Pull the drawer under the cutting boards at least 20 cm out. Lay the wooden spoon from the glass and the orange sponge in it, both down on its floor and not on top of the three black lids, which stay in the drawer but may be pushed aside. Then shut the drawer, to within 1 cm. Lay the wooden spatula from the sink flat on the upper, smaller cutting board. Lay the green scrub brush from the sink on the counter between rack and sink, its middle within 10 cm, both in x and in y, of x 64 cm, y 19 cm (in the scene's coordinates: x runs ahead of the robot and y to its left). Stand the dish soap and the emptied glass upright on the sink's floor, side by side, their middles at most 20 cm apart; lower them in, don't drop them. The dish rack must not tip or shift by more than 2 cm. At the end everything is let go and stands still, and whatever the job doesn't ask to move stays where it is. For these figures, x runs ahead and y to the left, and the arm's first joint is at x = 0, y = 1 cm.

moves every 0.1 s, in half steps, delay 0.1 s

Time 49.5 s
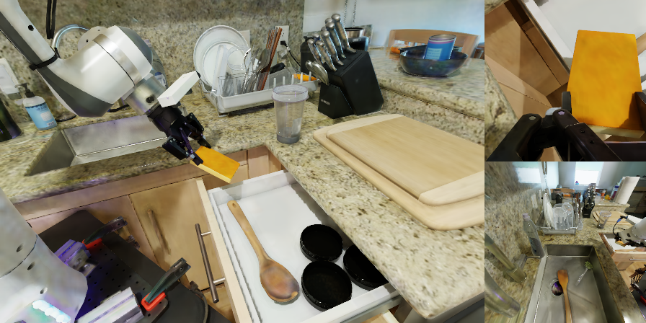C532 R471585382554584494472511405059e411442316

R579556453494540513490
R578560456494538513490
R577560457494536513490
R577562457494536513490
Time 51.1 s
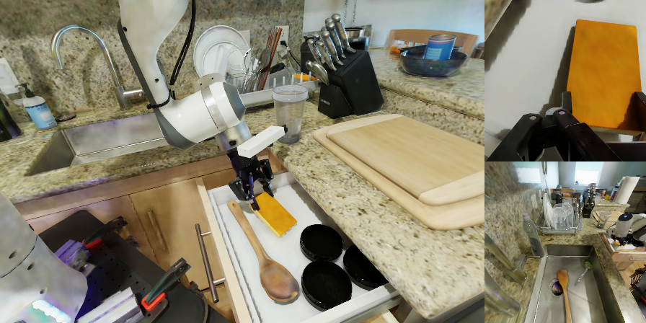C532 R506616368535588468434499425059e441462342

R508534490
R506526490
R506518490
R503512489
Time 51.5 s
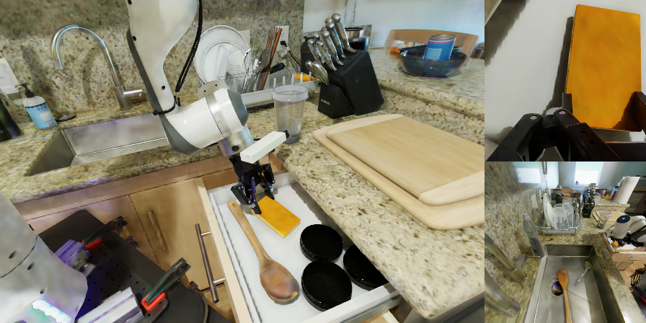C532 R507619368535588468434499425058e442465344

R503510489502504499520
R501508490502504499520
R500508488502504499520
R499506491500504500514
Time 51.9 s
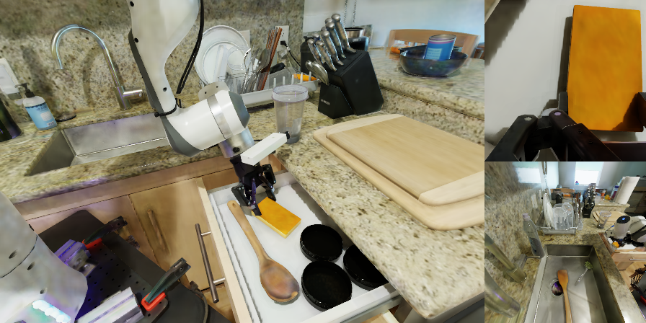C532 R507621368535588469433500426073e443465344

R500500496500502500505
hold
R500494500
R500494500
R497496499
R497496499
R497496499
R497496499
R497492502
R497486502
R493474504
R491462505
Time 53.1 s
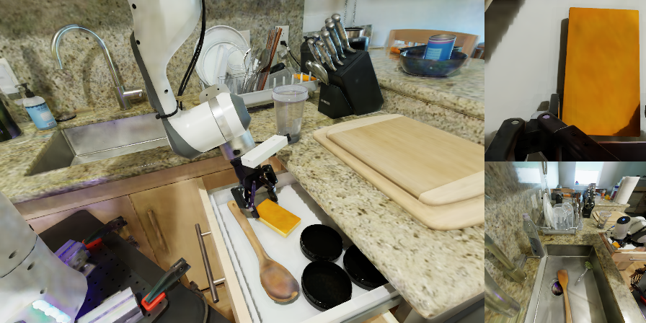C532 R508621368535588469432501426078e443465344

R486446504
R479434501
R478444494
R477460488496500505500
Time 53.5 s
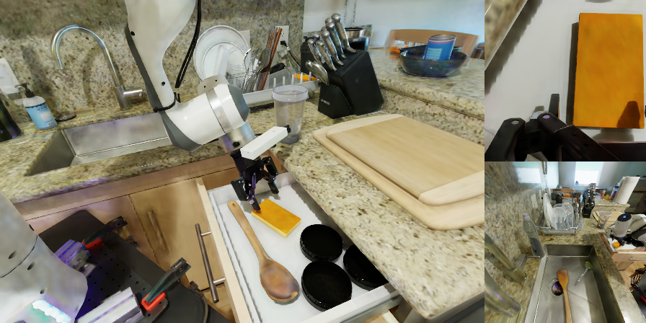C532 R508614371537588470432503427078e441462342

R479476484494500506500
R480488482494500506500
R481494483494500506500
R482494485494500506500
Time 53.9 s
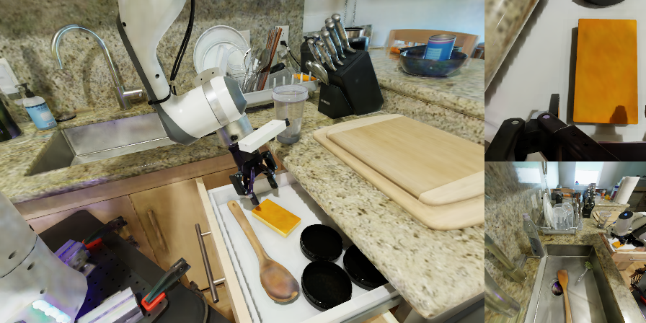C532 R507612370536588470432503427078e439460340

R484494489496500505500
R490492494
R495494496
hold
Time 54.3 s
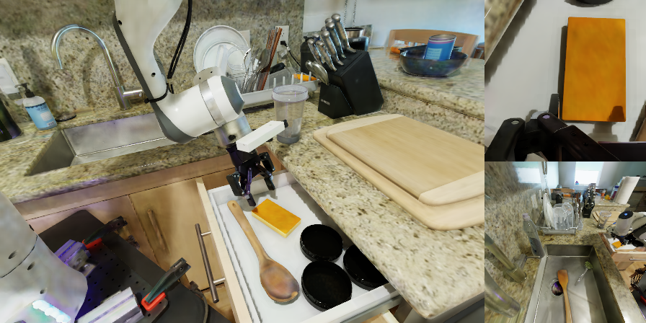C532 R505611369534588468432500427078e439459339

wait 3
R501502502
R502502503
R502502503
R502502503
R502502503
R502502503
R491494501
R481486500
R454462497498490501500
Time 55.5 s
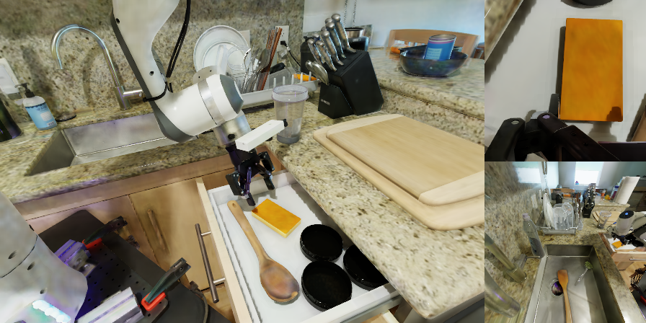C532 R505611369534588468432500427078e437458338

R429440493497480502500
R413424494497468502500
R405418493497460502500
R406420498496456500486
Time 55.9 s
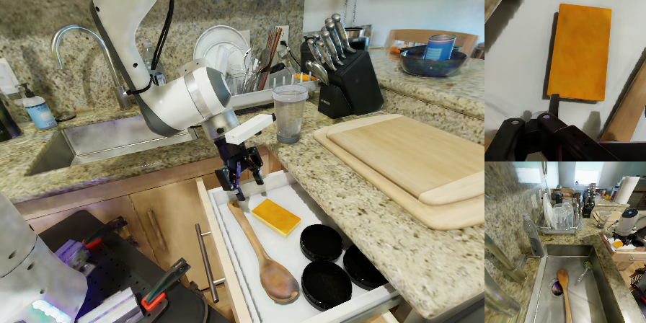C532 R497606370535589471439498421078e433454335

R408428499496456500486
R409438503495456499473
R410446505495454499483
R408456506495454499472
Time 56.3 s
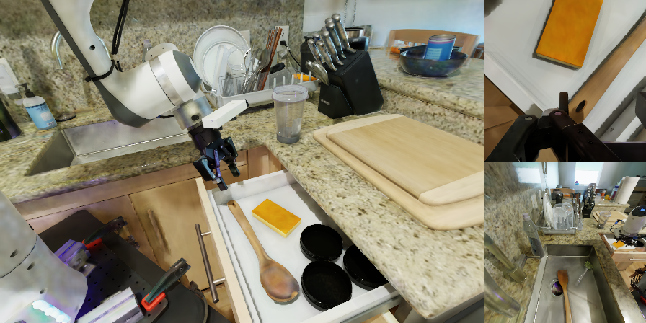C532 R481597372539589477459495409057e422446325

R408462506497454499479
R406472502497456499474
R405478501497456499483
R405494496498454501472
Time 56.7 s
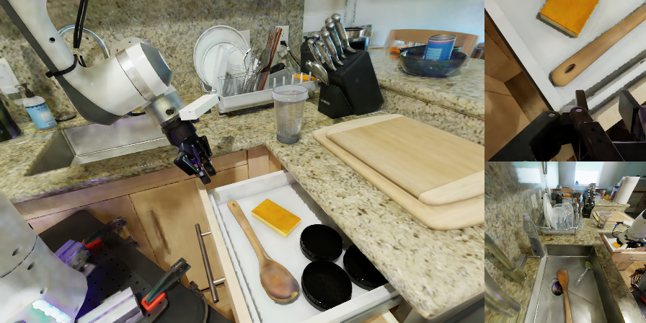C532 R468593372542589482478491403029e414443319

R407506492501454502479
R421532484501452502480
R434554479502454503489
R448562480502460503493
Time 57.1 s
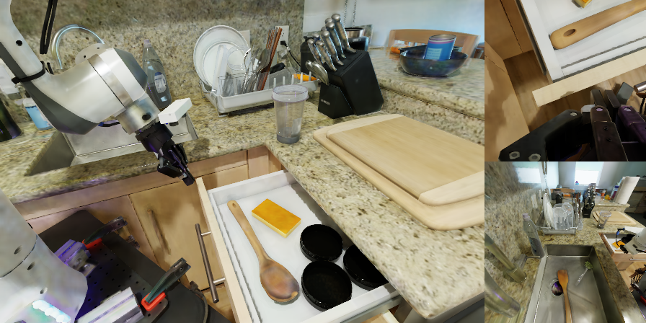C532 R456596370545589490502488401001e411442317

R467580487502464508500
R484594493501464509500
R495592499500470512500
R507602508500476512500
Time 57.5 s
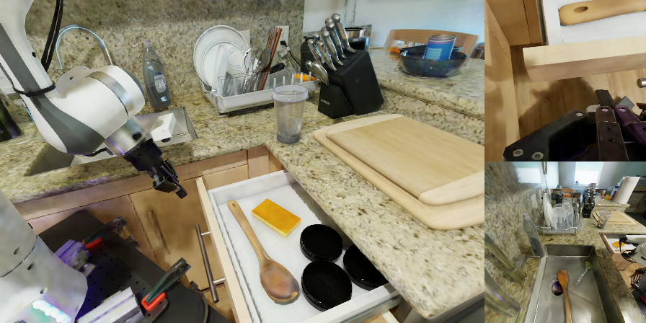C532 R453605366547588499523487404000e416445323

R515608517500480512500
R514596520500486512500
R521574520500492512500
R528552520502498511500
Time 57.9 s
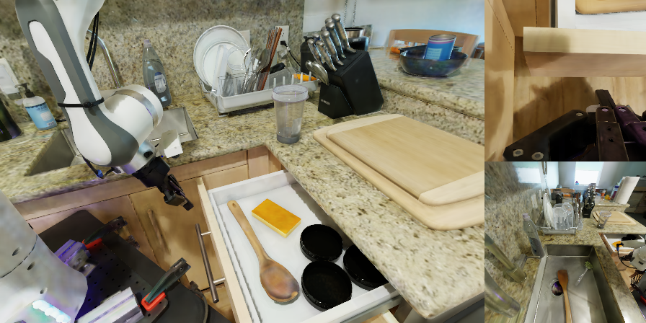C532 R455615367546589502532486406000e424450333

R536532521503500510500
R540520520505500509500
R548516523507500503500
R558516524509498495500
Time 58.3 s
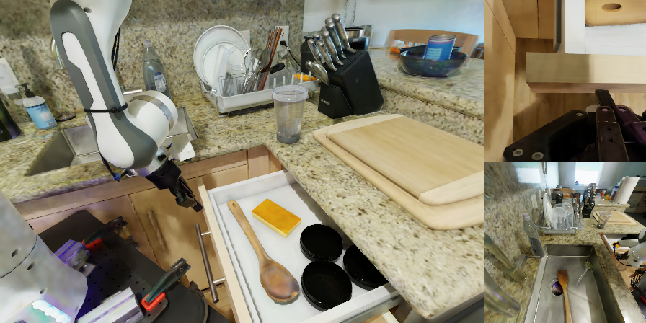C532 R461618370544590503532487406000e429453337

R578514530511496487500
R593514535514496480500
R606512542516496476500
R614512544517496474500
